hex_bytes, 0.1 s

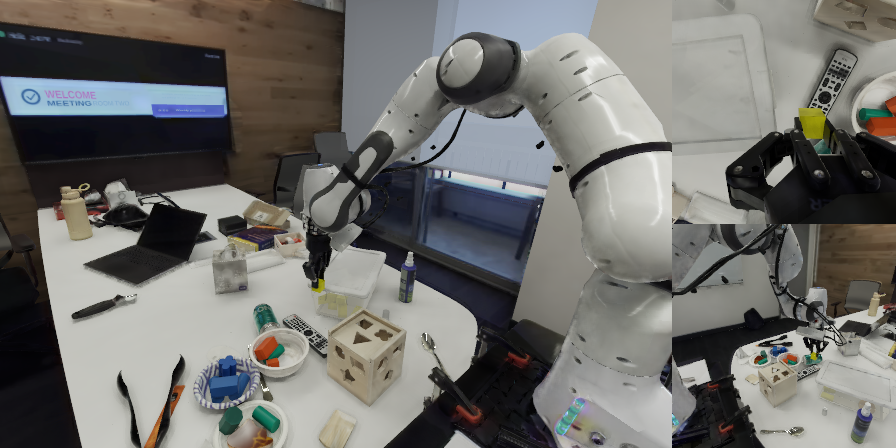R -39 496 843, 0 100 4, -43 4 -90, 29. Camera 669, 1 35 94, 100 -3 0

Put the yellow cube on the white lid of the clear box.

7EF74380A7FB8007E0FFF
